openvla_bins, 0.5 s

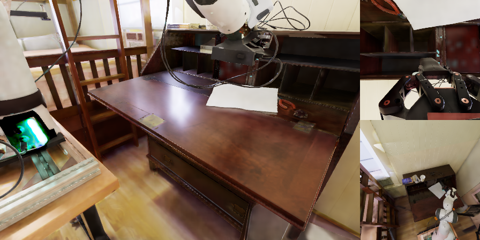R 270 -259 621, 63 4 77, -72 -34 61, 50. Camera 281, -1 -88 -48

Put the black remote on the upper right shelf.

135 134 125 130 131 127 29
